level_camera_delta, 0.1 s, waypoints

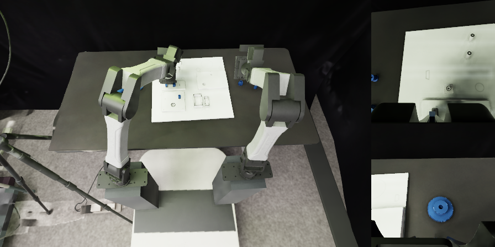R 265 761 655, 3 63 78, 100 -1 -3, 48. L -102 788 632, -15 79 60, 99 15 6, 7. Camera 830, -1 89 46, 100 1 0

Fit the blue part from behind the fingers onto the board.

R512508513501498501499 L502497499501501499493
